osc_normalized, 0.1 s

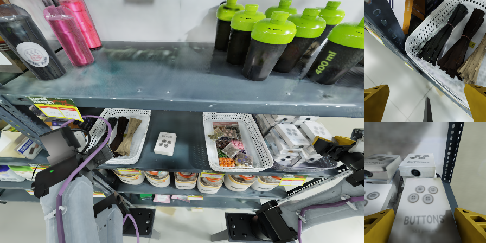R 279 -534 142, 98 6 -17, 6 -100 -1, 72. L 165 367 130, 51 44 -73, 64 -77 -1, 93. Camera -57 27 584, 67 2 -74, 4 -100 0

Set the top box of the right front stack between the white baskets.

[-0.004, -0.001, 0.008, 0.000, -0.011, -0.001, 0.32, 0.000, -0.002, -0.001, 0.000, 0.000, 0.000, -1.00]
